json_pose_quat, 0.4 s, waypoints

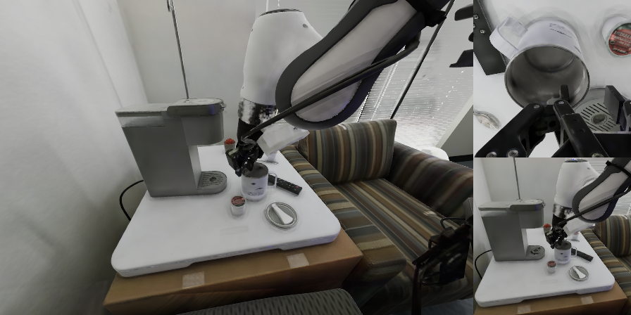R 660 147 114, 22 -1 -98, 5 100 0, 42. Camera 393 409 375, 65 -57 -50, -67 -75 -2
{"arm": {"position": [0.660, 0.147, 0.114], "rotation": [0.110, 0.026, 0.994, -0.004], "gripper": 0.042}}

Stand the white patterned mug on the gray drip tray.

{"arm": {"position": [0.625, 0.099, 0.147], "rotation": [0.199, -0.179, 0.962, 0.054], "gripper": 0.046}}
